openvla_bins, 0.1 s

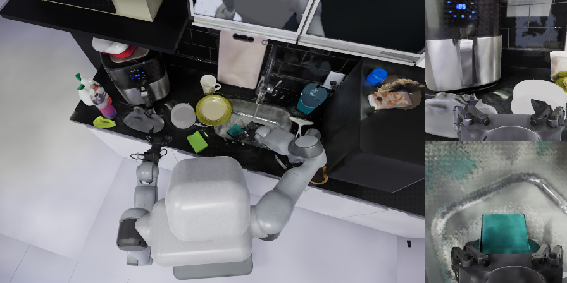R 163 -56 1536, -39 -6 92, 71 -66 26, 88. L -278 -74 1272, 7 -78 62, 100 5 -5, 89. Camera 1248, -2 -38 -92

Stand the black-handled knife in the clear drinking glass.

131 125 118 128 128 128 255 128 128 128 128 128 128 255
